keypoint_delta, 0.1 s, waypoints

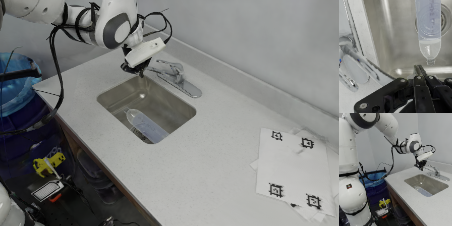R -109 563 789, 11 97 20, -81 21 -55, 0. Camera 690, 0 70 72, 100 0 0

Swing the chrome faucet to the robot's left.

R487493562504496518497499512
